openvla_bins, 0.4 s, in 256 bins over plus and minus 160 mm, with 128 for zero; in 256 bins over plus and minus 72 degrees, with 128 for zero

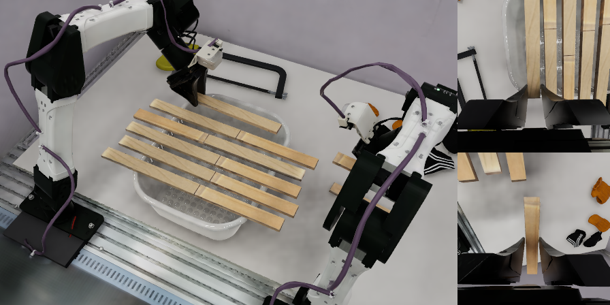R 303 39 910, -34 28 90, 55 -71 43, 28. L -72 -139 1061, 58 72 37, -48 67 -56, 28. Camera 904, 0 -63 -78

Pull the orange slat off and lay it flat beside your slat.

132 177 180 133 132 129 42 130 129 127 128 128 128 119
